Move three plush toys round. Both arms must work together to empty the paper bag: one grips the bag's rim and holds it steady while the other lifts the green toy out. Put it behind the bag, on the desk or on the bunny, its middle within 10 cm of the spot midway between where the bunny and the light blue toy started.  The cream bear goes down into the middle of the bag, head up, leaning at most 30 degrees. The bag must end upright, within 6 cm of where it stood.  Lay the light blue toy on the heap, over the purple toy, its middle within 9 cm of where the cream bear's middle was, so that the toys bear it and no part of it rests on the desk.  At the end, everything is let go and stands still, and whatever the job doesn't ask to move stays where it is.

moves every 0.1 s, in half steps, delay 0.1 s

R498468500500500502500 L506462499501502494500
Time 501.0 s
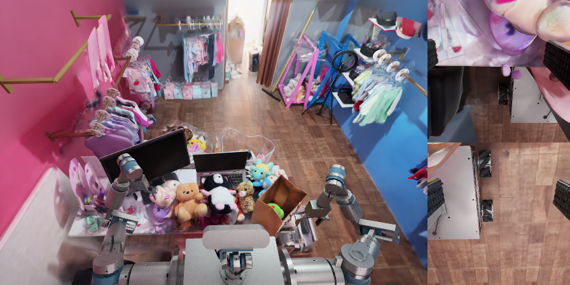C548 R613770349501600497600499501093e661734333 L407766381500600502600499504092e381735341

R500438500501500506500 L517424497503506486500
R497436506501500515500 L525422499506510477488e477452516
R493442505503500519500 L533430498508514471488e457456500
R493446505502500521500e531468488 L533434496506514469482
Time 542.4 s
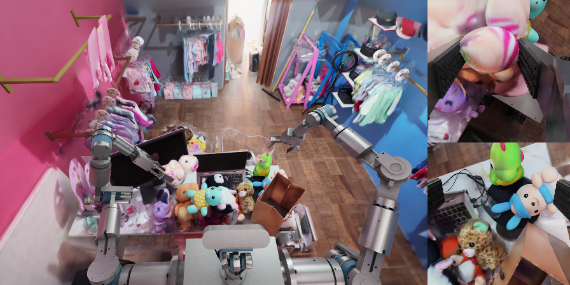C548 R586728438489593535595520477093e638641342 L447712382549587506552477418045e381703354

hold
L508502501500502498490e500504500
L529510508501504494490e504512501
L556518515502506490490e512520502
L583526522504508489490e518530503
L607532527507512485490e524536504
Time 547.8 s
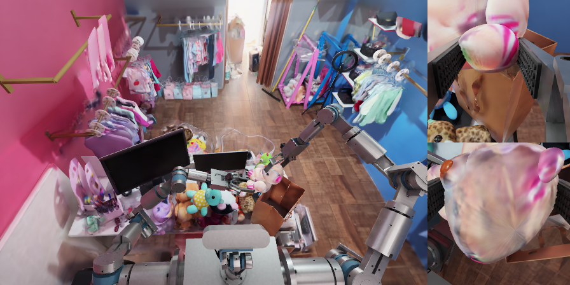C548 R567712392465594500585532542087e649645337 L546727380593536502503499400045e406740348

R500500498500500500483
R498500500500500500483
R498500500500500500483
L500498500502500498524
R498500498 L500498500502500498524
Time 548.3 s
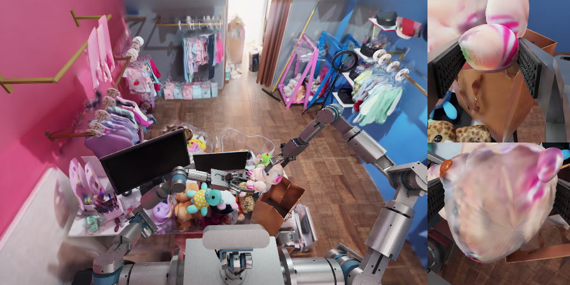C548 R567712392465594500585532542087e649645337 L546727380593536502503499400047e406740348

L502498500500500500518
L500502500
R516472489 L462470499
R533446476 L425442496
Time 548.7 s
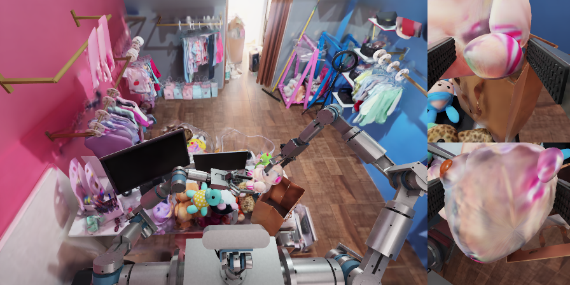C548 R567711391466594499585532542087e649644337 L545724380594534503503500400066e404739348

R538436473 L414438500500498508510
R539436475 L414440500499496516510
R540436473 L414442502501496525524
R540438473 L416444504502494533520
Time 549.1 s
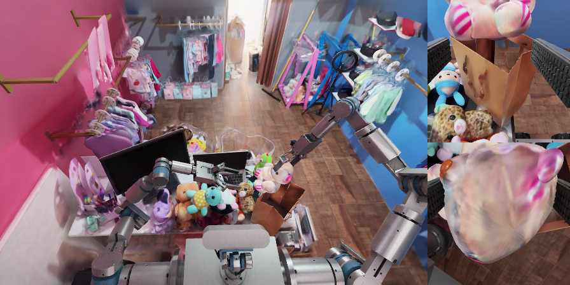C548 R575699385466594499585532542087e651641332 L527711379591542504505499400077e395727352

R521464486 L453466503502496521512
R505490497 L489490502
hold
hold
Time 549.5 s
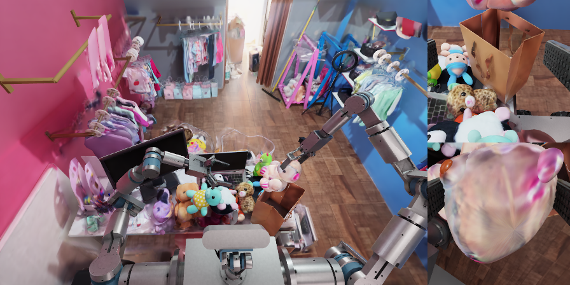C548 R579692382465594499585532542087e652639329 L519705380585552507507501400092e391713356

hold
R504514501495504493490e485498513
R517546505486518469490e448494539
R531572508478532445490e404490565
R533572506480536433490e383496571
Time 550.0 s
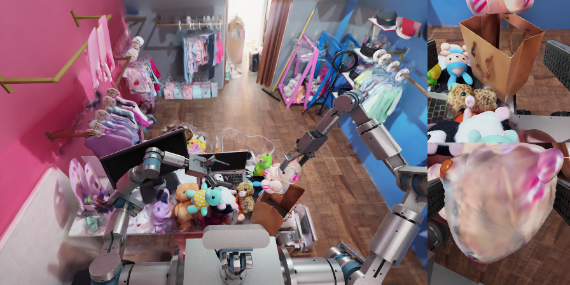C548 R582698383481598495593520530087e645639334 L519705380585552507507501400092e391713356

R528554501487532439490e387504560
R513530498493520460490e424506536
R504510499497508483490e469504514
hold
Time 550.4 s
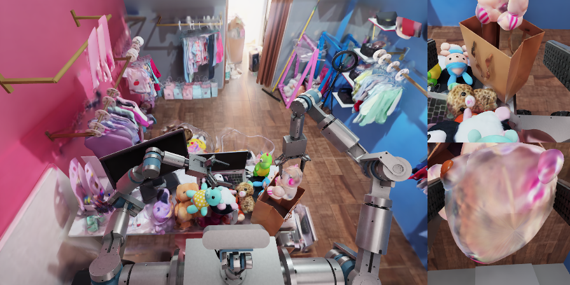C548 R587708384515598486599486510087e626639345 L519705380585552507507501400092e391713356

hold
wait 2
R500512500
R500524500
R502528500
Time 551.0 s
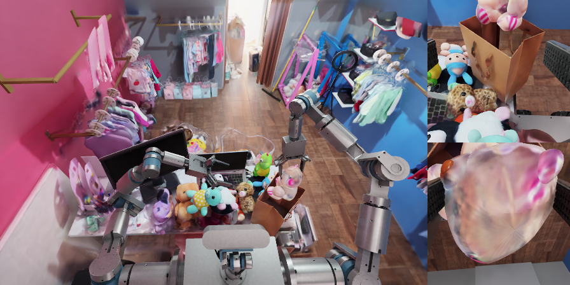C548 R587709384516598486598485509086e626639345 L519705380585552507507501400092e391713356

R502528498
R502528498502500502490
R502528500
R502526500
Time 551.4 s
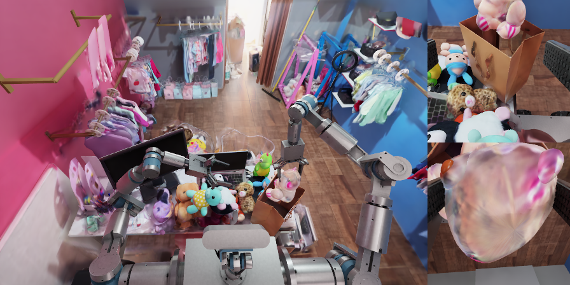C548 R586715384515598487599486510086e629641346 L519705380585552507507501400092e391713356

R500520500
R500520498
R502526498
R502528500
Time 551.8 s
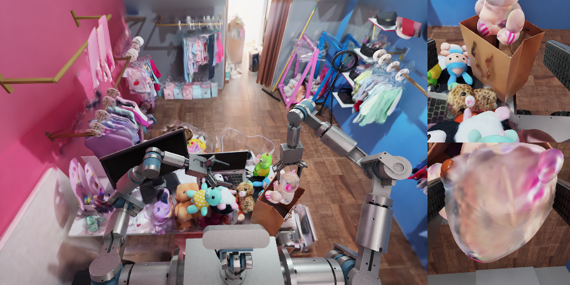C548 R586720383515598487599487510086e631643346 L519705380585552507507501400092e391713356

R502528500502498502490
R502528498
R502526498
R500526500
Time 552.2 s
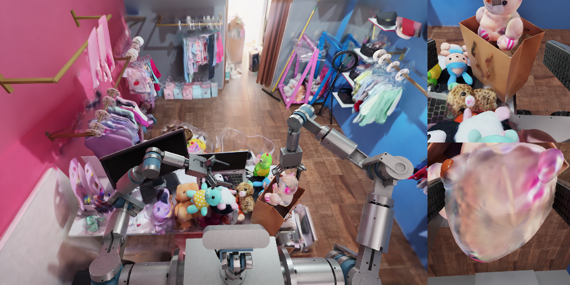C548 R587726383514598488599488510086e634645347 L519705380585552507507501400092e391713356

R500520500
R502520498502500502490
R502526498503500505490
R502528498
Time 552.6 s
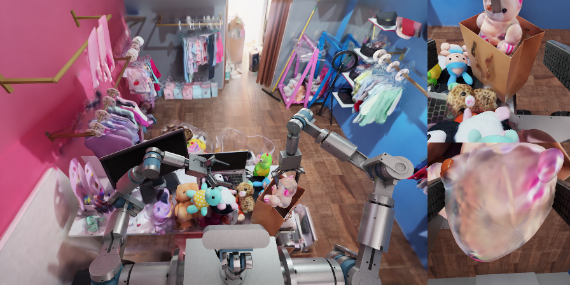C548 R587731383512599489599489510086e636647347 L519705380585552507507501400092e391713356

R502528498502502502490
R502528498504500503490
R502526498
R502526498502500502490
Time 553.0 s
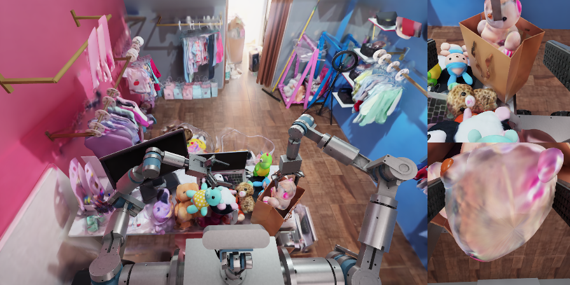C548 R587737383511599491599490510086e640649346 L519705380585552507507501400092e391713356

R500520500
R500522500504500503490
R500526498503500505490
R502526498503500505490
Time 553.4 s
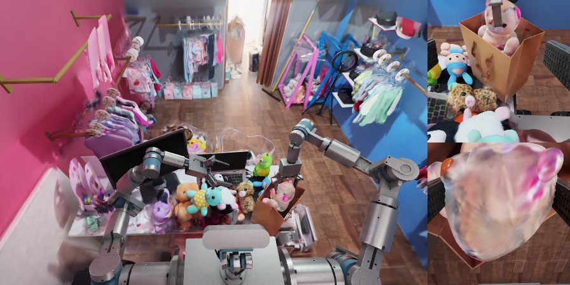C548 R587742383509599493599492510086e643650346 L519705380585552507507501400092e391713356

R502528498503502505490
R502528498503500505490
R502528498
R502528498504500503490
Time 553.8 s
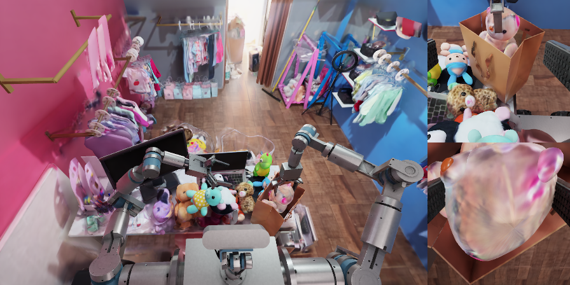C548 R588748382505600495599495510085e647653345 L519705380585552507507501400092e391713356

R502520498
R500520498502500502490
R500526498502500502490
R502528498502502502490
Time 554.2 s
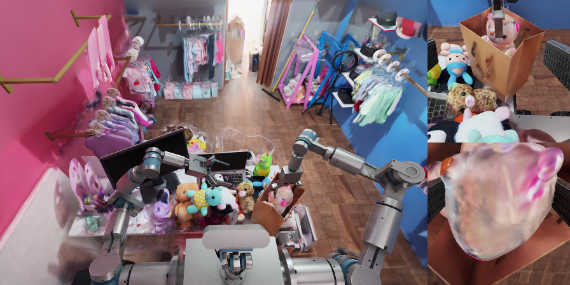C548 R588753382503600497599497510085e649655344 L519705380585552507507501400092e391713356

R502526500504502503490
R500526500
R500528498502500502490
R500528498501500504490
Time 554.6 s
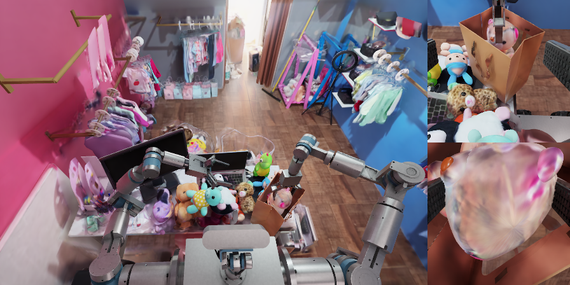C548 R588759382502600499600498509085e652657344 L519705380585552507507501400092e391713356

R502520498
R502520498
R500526500
R500528500502500500490
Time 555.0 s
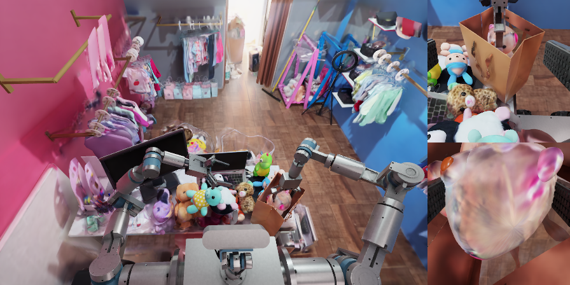C548 R588764382500600500600500509085e653659344 L519705380585552507507501400092e391713356

R500528498
R500528498
R500528500
R500528500500500502490
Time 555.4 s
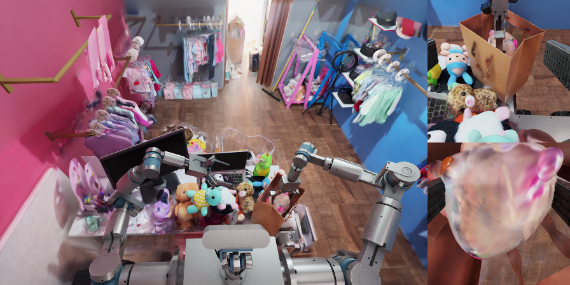C548 R588770382500600501600500509085e654661345 L519705380585552507507501400092e391713356

R500520500
R500520500
R500526498
R500528498
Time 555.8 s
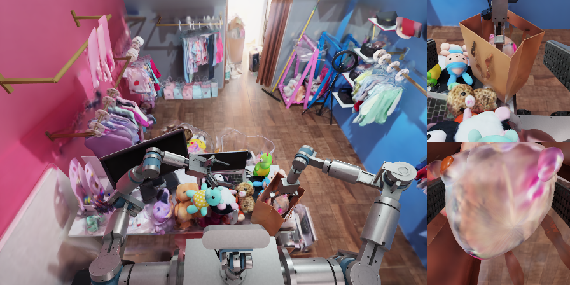C548 R588776382499600500600501509085e654664345 L519705380585552507507501400092e391713356

R500528500
R500528500
R500528498
R500528498
